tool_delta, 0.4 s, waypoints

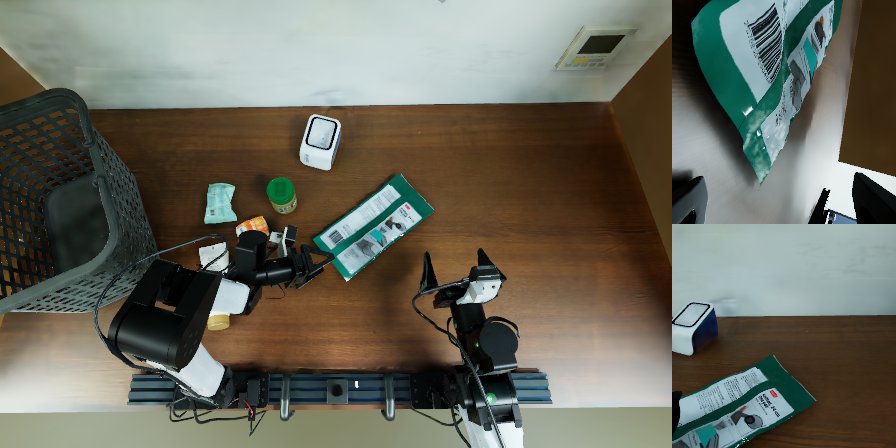R 220 674 196, -10 7 99, 99 6 9, 100. L -43 816 224, 89 38 26, 36 -92 13, 73. Camera 860, -2 93 37, 100 2 0

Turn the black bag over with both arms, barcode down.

R502500507496483505500 L523499490499507497501
